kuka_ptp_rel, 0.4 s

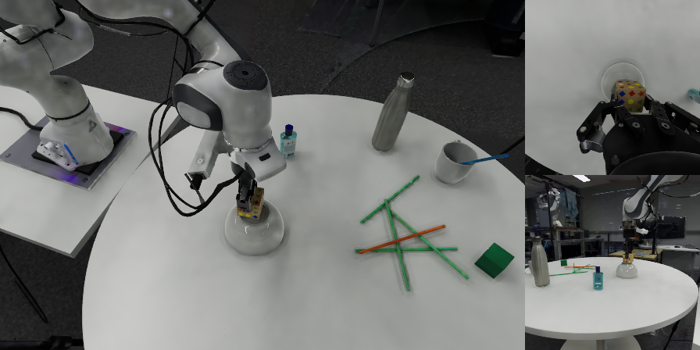R joints -23 17 14 -123 -4 138 -15, 557 -89 129, -2 1 -100, -15 99 1, 53. Camera 753 -544 800, -22 61 -76, 94 34 0

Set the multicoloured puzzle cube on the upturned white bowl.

PTP_REL {A1 -0.05, A2 0.11, A3 0.01, A4 -0.03, A5 0.07, A6 0.07, A7 -0.17}
GRIP(12.9)
